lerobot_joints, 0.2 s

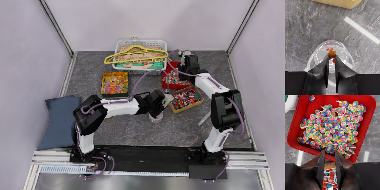R joints 12 102 71 -14 1 0, 451 -200 122, 70 16 -70, 22 -97 0, 18. L joints -57 108 68 -15 -1 0, 243 -62 51, 32 -47 -82, -83 -56 -1, 10. Camera -182 -24 989, 50 5 -87, 3 -100 -4
{"right_j1.pos": 12.5, "right_j2.pos": 101.8, "right_j3.pos": 71.0, "right_j4.pos": -14.2, "right_j5.pos": 0.9, "right_j6.pos": -0.4, "right_grip.pos": 21, "left_j1.pos": -57.0, "left_j2.pos": 108.1, "left_j3.pos": 68.0, "left_j4.pos": -14.6, "left_j5.pos": -0.9, "left_j6.pos": -0.2, "left_grip.pos": 12}

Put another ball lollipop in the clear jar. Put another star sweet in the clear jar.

{"right_j1.pos": 12.5, "right_j2.pos": 101.8, "right_j3.pos": 71.0, "right_j4.pos": -14.2, "right_j5.pos": 0.9, "right_j6.pos": -0.3, "right_grip.pos": 22, "left_j1.pos": -56.9, "left_j2.pos": 107.9, "left_j3.pos": 67.9, "left_j4.pos": -14.6, "left_j5.pos": -0.8, "left_j6.pos": -0.3, "left_grip.pos": 6}
